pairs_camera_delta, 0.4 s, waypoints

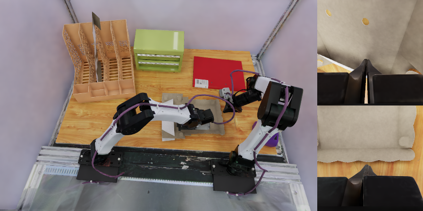R 348 29 972, -66 37 66, 3 -86 51, 0. L 105 85 960, 3 8 100, -1 100 -8, 0. Camera 895, 0 -50 -87

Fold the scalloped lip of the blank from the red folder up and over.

R: position x=+8 y=+6 z=+9 rotation rx=-0.5 ry=+0.4 rz=-1.2 | L: position x=-3 y=+0 z=+9 rotation rx=+2.3 ry=-1.8 rz=+0.2
